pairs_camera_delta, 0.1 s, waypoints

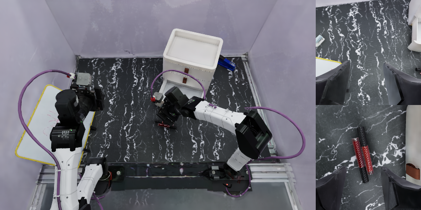R 46 63 982, -51 18 84, 44 -78 44, 54. L -250 -44 780, 13 -66 74, 99 12 -7, 54. Camera 975, -1 -50 -87

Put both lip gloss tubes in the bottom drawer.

R: position x=-12 y=+3 z=+10 rotation rx=-2.0 ry=-2.4 rz=-13.7 | L: position x=+0 y=+0 z=+0 rotation rx=+0.2 ry=-0.2 rz=-0.5 grip=-1
